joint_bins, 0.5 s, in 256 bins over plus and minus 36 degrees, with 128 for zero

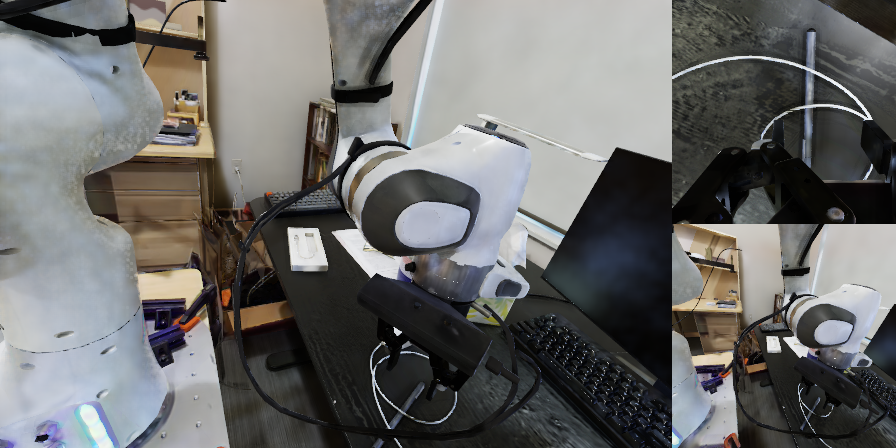R joints -28 8 11 -156 -5 164 -35, 378 -111 88, -2 0 -100, -41 91 1, 60. Camera 93 -337 472, 44 79 -43, 89 -43 13

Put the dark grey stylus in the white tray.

164 168 111 177 92 76 177 65
